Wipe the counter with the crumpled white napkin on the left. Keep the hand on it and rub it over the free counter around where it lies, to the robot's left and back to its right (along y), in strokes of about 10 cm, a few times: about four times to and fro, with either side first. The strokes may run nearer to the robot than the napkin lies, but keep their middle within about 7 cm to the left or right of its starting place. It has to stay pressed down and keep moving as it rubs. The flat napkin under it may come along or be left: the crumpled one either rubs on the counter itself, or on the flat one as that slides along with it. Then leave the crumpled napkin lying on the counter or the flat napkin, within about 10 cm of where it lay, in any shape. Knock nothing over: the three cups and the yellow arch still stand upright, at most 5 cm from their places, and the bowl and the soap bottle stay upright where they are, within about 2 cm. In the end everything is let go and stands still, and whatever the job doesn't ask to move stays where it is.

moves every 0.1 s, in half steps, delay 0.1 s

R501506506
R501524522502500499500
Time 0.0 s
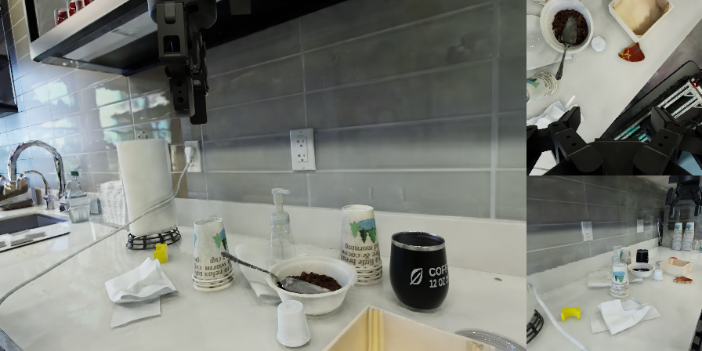C506 R479494338499600499504499400085

R498550549505500497500
R491578574507500496500
R477600593510500497500
R460618605511498499500
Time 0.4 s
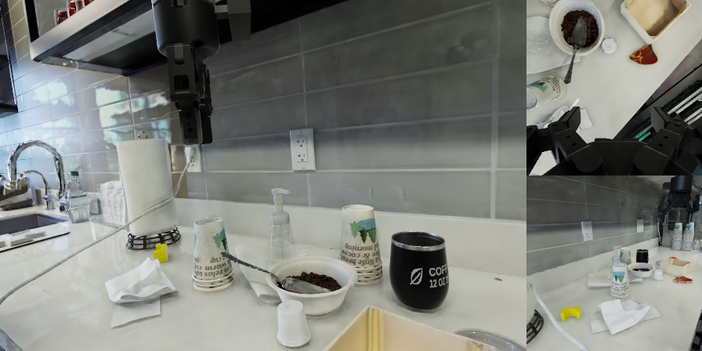C506 R479503347501600502504502400085

R438630610513498499500
R416636609513498499500
R397636599513500502500
R382630584514498504500
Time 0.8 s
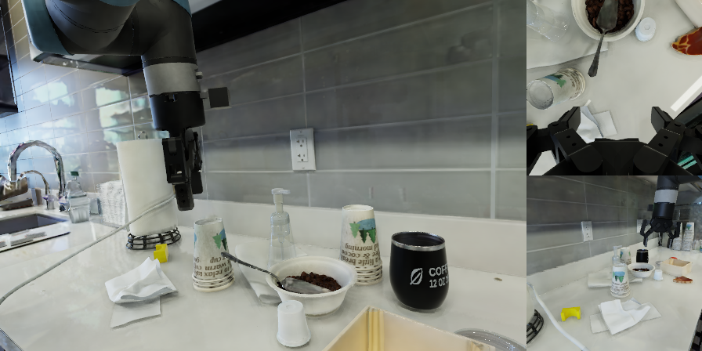C506 R468525367503599511505510401085

R376618565512498505500
R379604545512498505500
R392586528507498505500
R414566514506498506500
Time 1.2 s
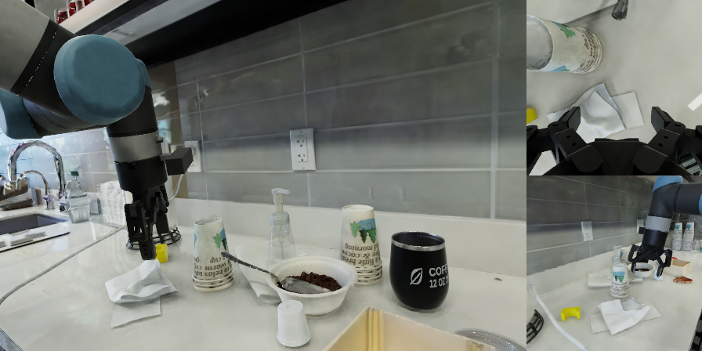C506 R449543378501598518505518402085

R443542504
R472520500
R489508497
R496506497
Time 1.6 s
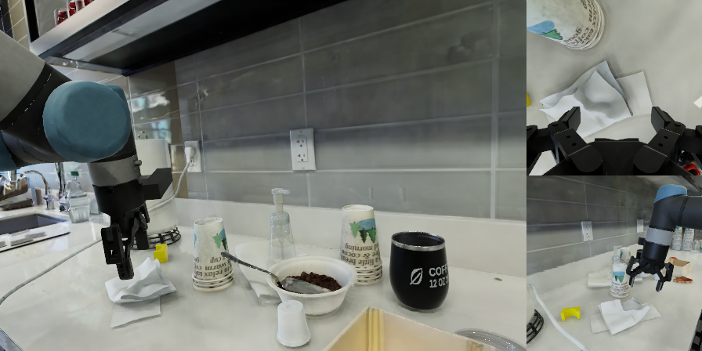C506 R438552380499598521506521402085

R496506497
R496504497
R496504497
R498502497
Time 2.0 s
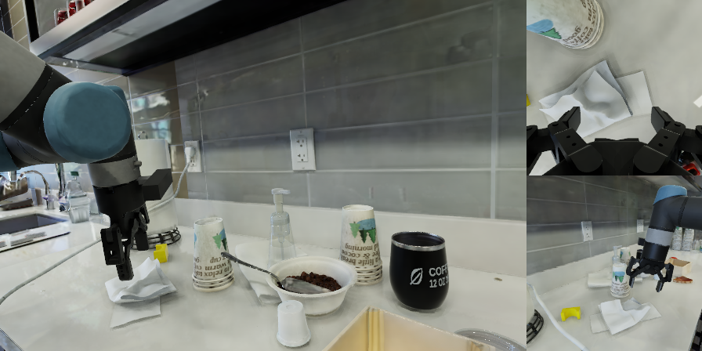C506 R438552380499598520506520402085

hold
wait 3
R500512500502500499474
R499524503502500499474
R499534503500500500477
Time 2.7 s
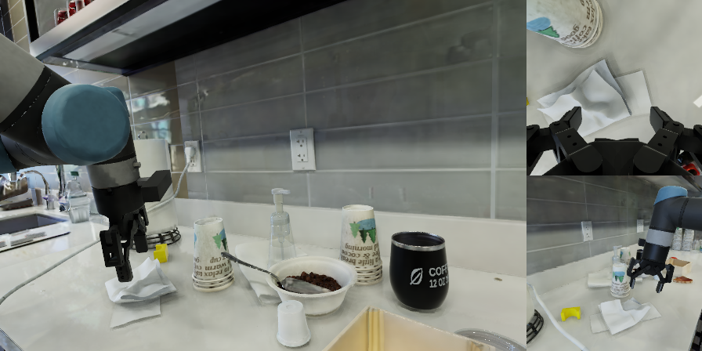C506 R438553380499598521506521402075

R499534503498500501493
R498532501
R498532501
R498532501
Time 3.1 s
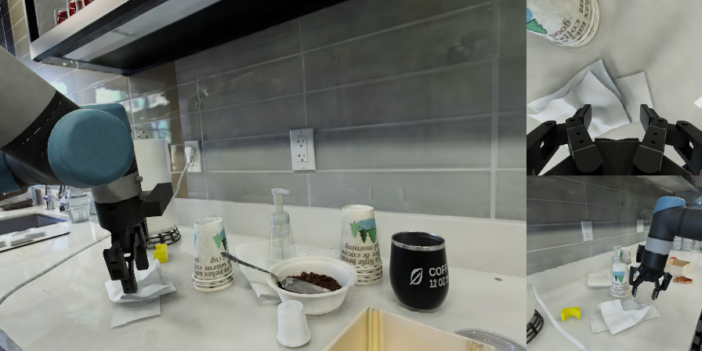C506 R437559380499598520506520402060

R501534502
R499534503
R498532501
R498524501
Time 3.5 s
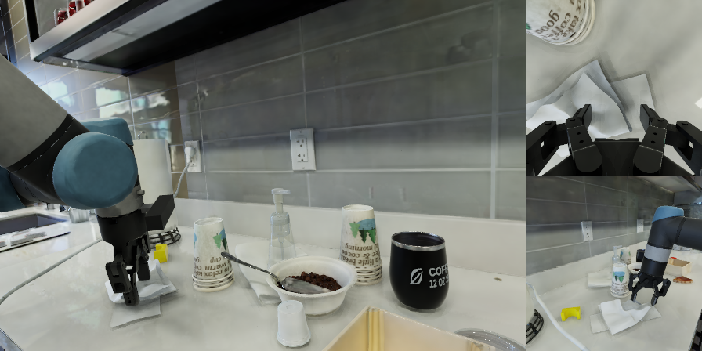C506 R437565381499598520506521402060

R500516500
R500512500
R499514498
R499514498
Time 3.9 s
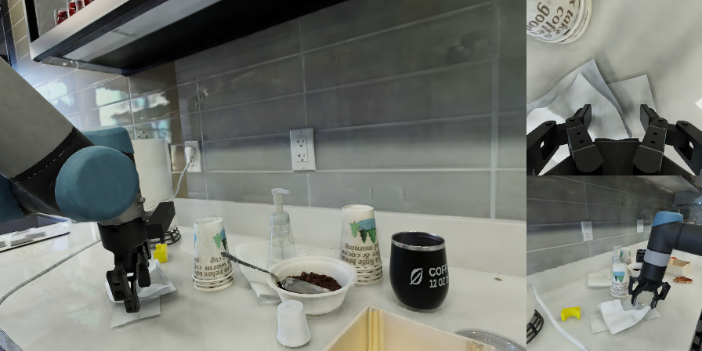C506 R437568381499598520506521402060

R500514500
R500512500
R500512500
R499512498
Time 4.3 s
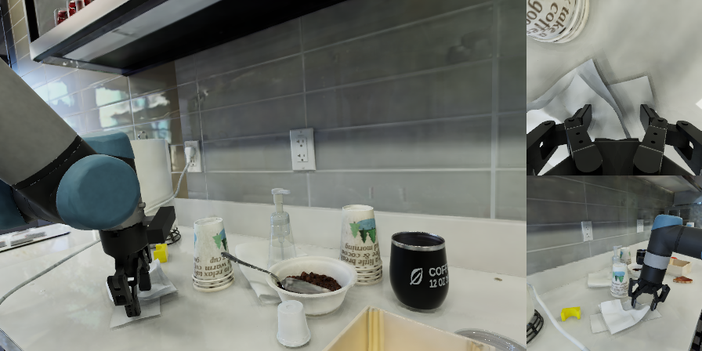C506 R437570381499598521506521402060

R499514498
R499516498
R499516498
R491510489
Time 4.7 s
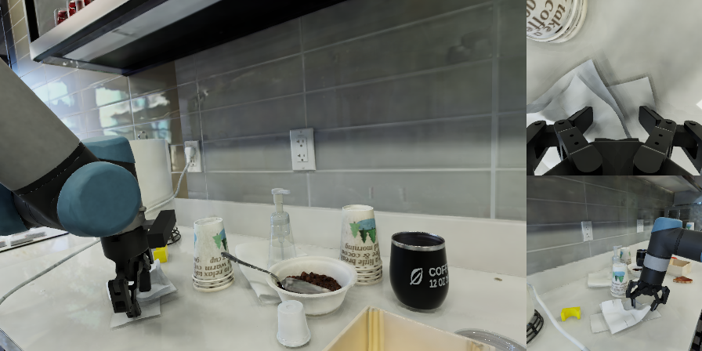C506 R437571381499598521506521402060

R484506479
R480504477
R484502475
R484502472
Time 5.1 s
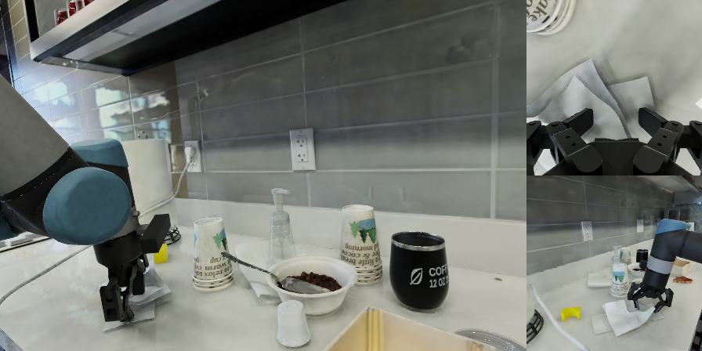C506 R435572378499598521506521402060

R490500469
R495502471
R508500473
R513502474
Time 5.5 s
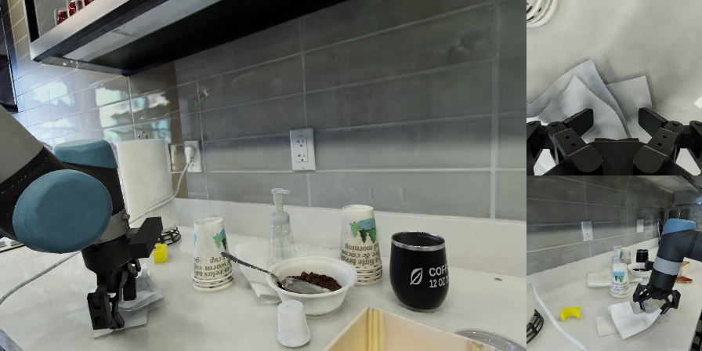C506 R433572373499598520506520402060

R502500492
R487500510
R478500522
R479500523
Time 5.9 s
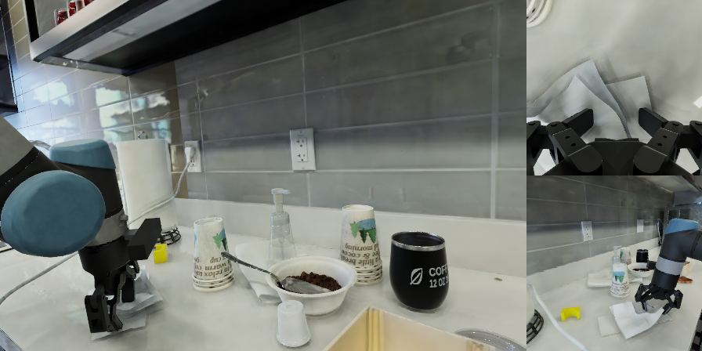C506 R433572372499598520506520402060

R479500523
R479500523
R479500523
R480500525
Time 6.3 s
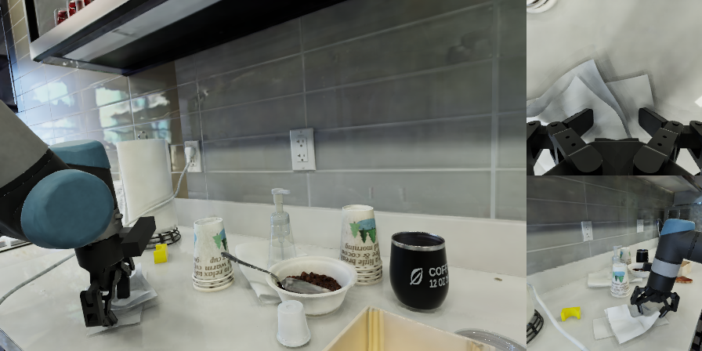C506 R429572376499598520506520402060

R478500526
R478502526
R478500526
R479500523
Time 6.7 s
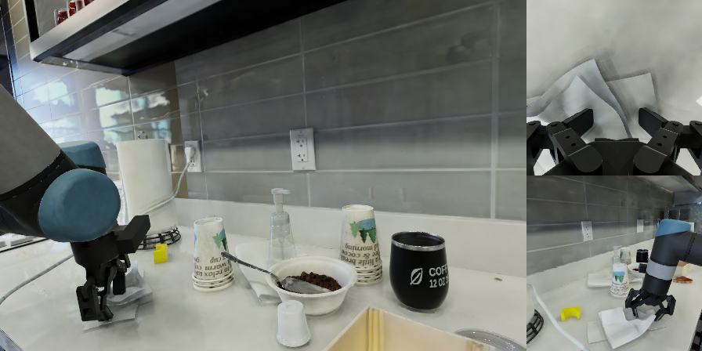C506 R425572381499598520506520402060

R479500523
R479502523
R478500526
R478500526
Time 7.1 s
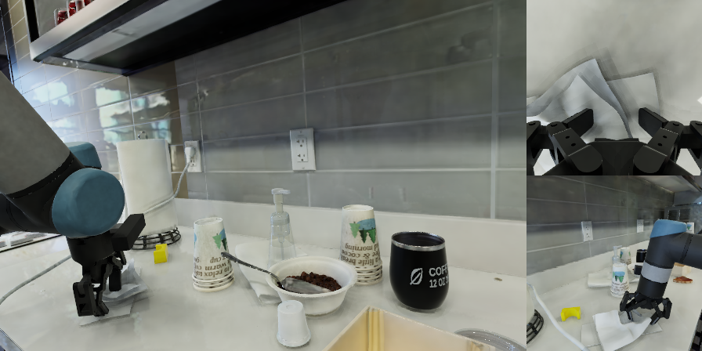C506 R421572385499598520506520402060

R478500526
R480502525
R495500507
R510500490
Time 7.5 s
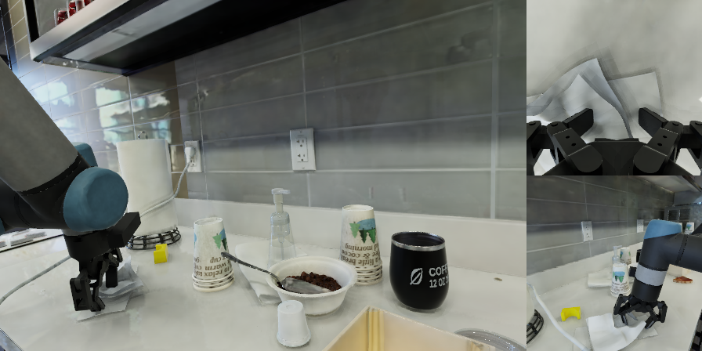C506 R417572389499598520506520402060

R524500477
R524500477
R526500476
R523500476
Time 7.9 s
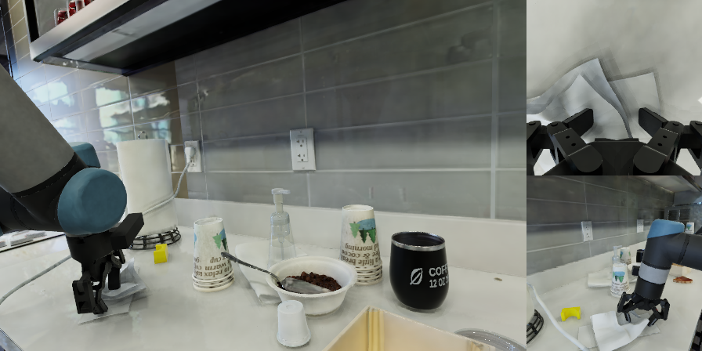C506 R420572386499598520506520402060

R523500476
R523500476
R525500475
R525500475
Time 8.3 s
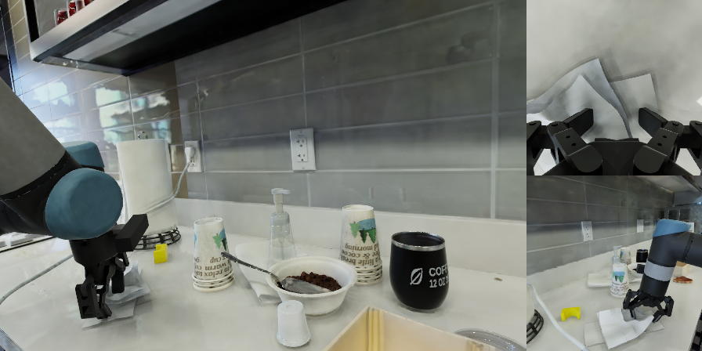C506 R424572381499598520506520402060

R525500475
R521500477
R523502476
R523502476
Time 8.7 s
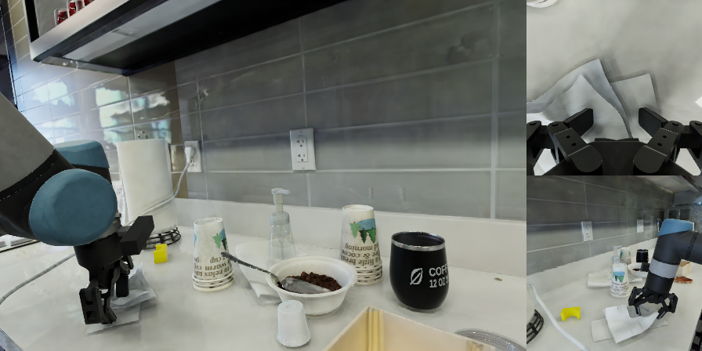C506 R428572377499598520506520402060

R525500475
R523500476
R525500475
R523500476
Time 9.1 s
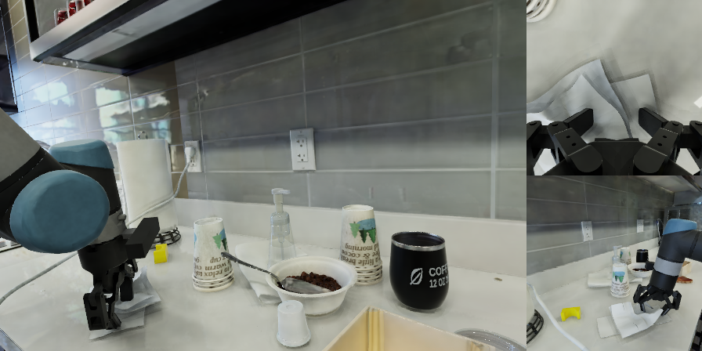C506 R432572373499598520506520402060

R507500492
R490500510
R478502522
R477500524
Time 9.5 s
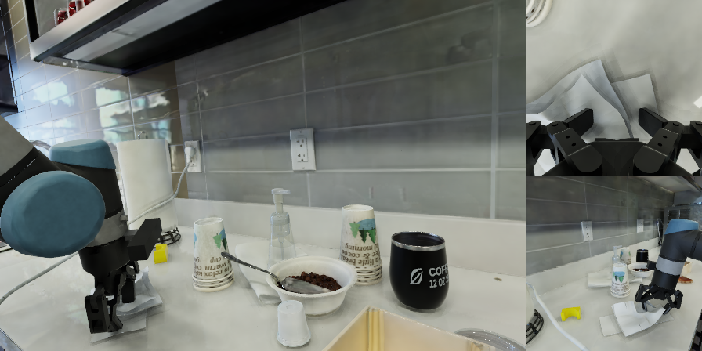C506 R433572372499598520506520402060

R477500524
R480500525
R480500522
R480500525
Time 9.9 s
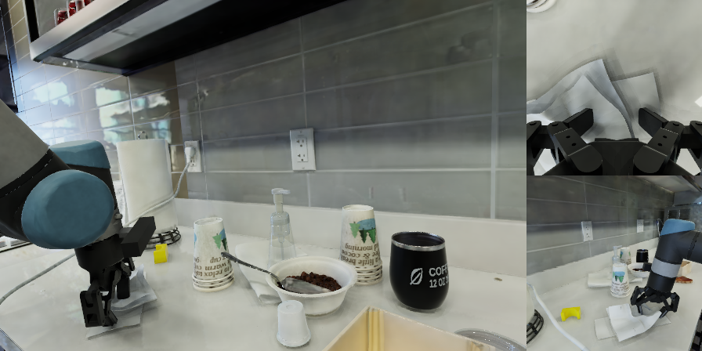C506 R429572376499598520506520402060

R478500526
R478500526
R477500524
R479500523
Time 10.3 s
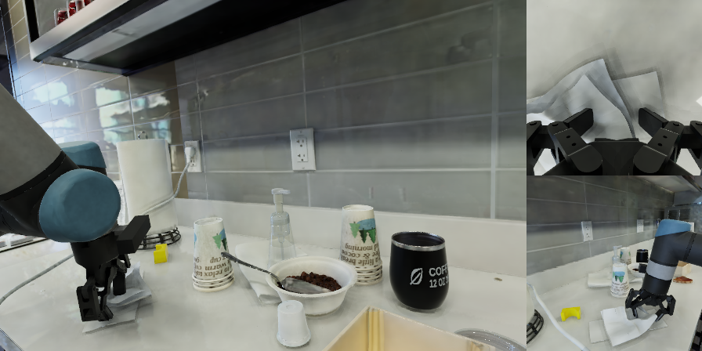C506 R425572381499598520506520402060

R480500525
R480500525
R478500526
R478500526
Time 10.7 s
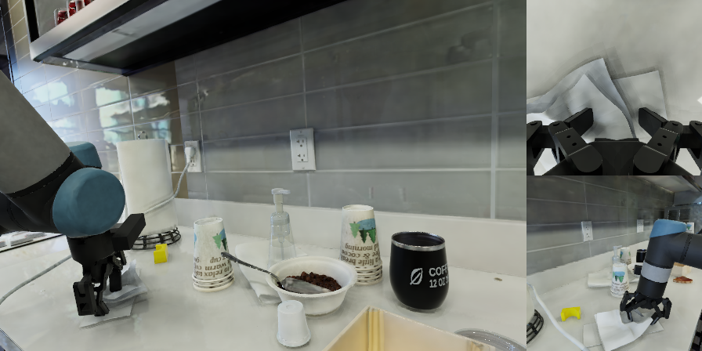C506 R421572385499598520506520402060

R478500526
R479500523
R495502507
R512502489
